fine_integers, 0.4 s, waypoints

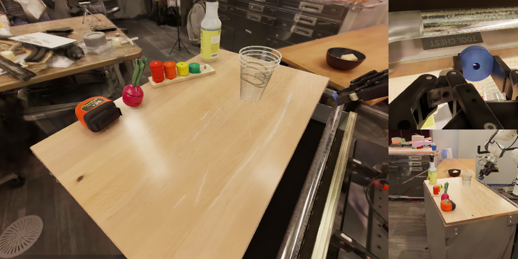R 318 -162 18, 67 32 -67, -23 95 22, 35. Camera 354 401 302, 46 -56 -69, -78 -63 -1
31824,-16226,1848,-1618,23294,3762,3544

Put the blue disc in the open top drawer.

33394,-19371,3766,-1517,22889,2796,13
